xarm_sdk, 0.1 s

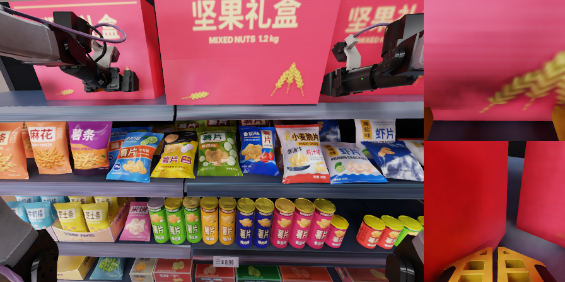R 422 -291 38, 82 51 -26, 52 -86 -3, 0. L 460 319 43, 92 -1 -40, -1 -100 0, 93. Camera -132 -7 111, 91 5 -40, 4 -100 -2
right.set_servo_cartesian([422.0, -291.2, 38.2, -173.7, -75.1, 25.1])
right.set_gripper_position(0)
left.set_servo_cartesian([460.0, 319.0, 43.5, 179.5, -66.7, -0.2])
left.set_gripper_position(850)

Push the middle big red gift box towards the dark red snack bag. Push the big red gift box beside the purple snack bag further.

right.set_servo_cartesian([421.2, -268.2, 43.2, -176.8, -76.4, 31.1])
left.set_servo_cartesian([469.0, 318.1, 38.4, 179.1, -66.9, 0.6])
